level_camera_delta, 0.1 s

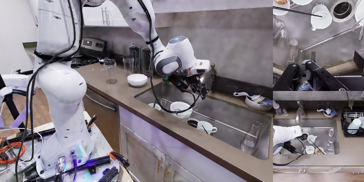R 341 355 635, 50 85 15, -24 -2 97, 70. Camera 469, 0 46 89, 100 1 0

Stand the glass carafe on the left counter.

R586520467498529495501
